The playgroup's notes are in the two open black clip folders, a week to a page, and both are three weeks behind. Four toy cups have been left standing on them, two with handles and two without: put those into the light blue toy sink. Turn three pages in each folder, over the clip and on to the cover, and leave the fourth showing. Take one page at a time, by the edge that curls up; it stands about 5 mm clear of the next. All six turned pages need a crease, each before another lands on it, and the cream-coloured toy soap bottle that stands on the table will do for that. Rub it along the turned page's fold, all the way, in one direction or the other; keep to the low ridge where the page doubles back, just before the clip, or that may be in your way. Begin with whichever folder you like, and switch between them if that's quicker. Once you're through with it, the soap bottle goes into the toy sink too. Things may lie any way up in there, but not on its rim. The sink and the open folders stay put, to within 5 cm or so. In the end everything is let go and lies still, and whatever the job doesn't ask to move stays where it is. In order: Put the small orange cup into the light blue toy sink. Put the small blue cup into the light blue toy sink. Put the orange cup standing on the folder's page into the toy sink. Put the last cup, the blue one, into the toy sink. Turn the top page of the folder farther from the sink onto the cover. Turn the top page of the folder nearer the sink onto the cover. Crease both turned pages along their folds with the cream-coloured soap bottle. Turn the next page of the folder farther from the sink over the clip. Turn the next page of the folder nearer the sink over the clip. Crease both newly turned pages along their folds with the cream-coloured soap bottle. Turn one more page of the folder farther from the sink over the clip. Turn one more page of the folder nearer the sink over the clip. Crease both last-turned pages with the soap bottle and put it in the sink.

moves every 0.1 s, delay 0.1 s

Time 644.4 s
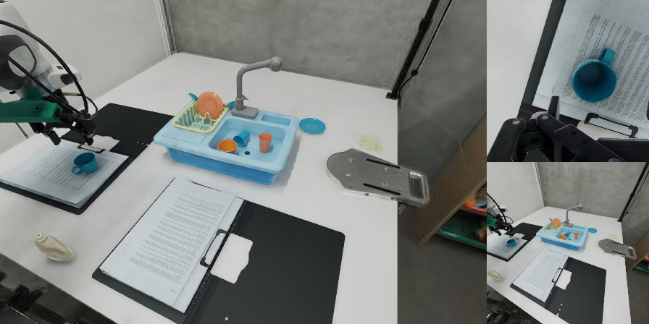C543 R382615390499600505400499500088e391470303

R501535503
R502530504
R503524505
R503521505
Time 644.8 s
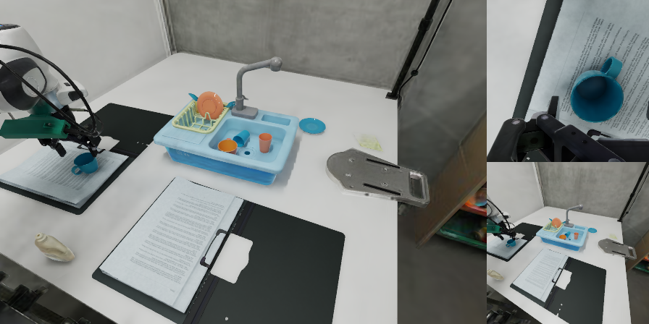C543 R381624389498600505400498499088e391476307

R503519505
R503519504
R504514504
R504509504
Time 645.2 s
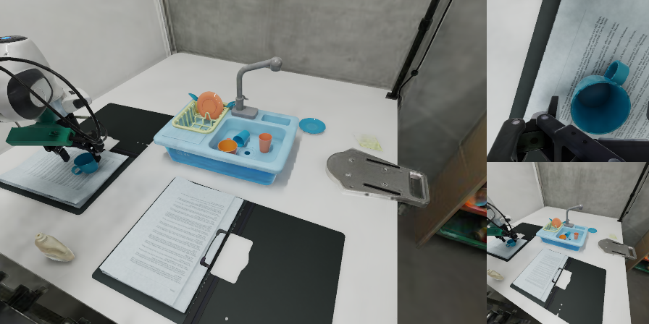C543 R381630390498600505400498499088e391480309

R504505504500500498460
R503502503500500498460
R503501502500500498460
R502501501500500499460
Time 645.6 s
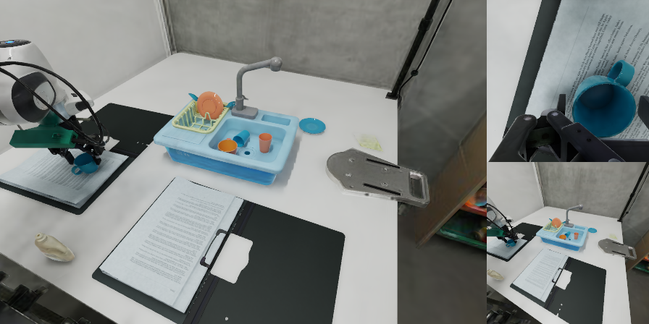C543 R381631391498600505400498499069e391481310

R501502500500500499460
R500502500500500499460
R500502499500500499460
R500502499500500499460
